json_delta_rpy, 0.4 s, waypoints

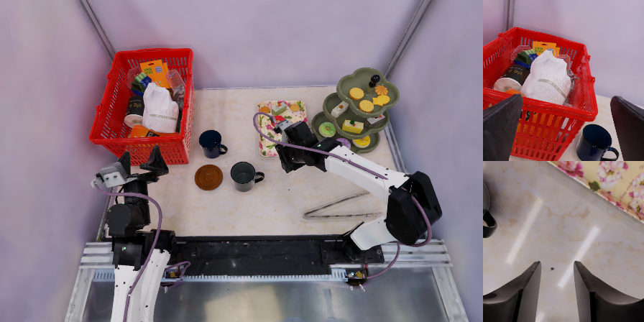R 287 -106 122, 49 29 -82, 50 -87 -1, 33. L 206 323 345, 94 15 31, 7 -97 25, 86. Camera -170 27 954, 49 3 -87, 0 -100 -4

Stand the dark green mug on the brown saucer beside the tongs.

{"right": {"position": {"x": 22.6, "y": 126.3, "z": 17.5}, "rotation": {"roll": 0.4, "pitch": -1.9, "yaw": 14.6}, "grip": 0.39}, "left": {"position": {"x": -0.1, "y": 0.2, "z": 0.2}, "rotation": {"roll": 0.0, "pitch": 0.0, "yaw": 0.1}}}
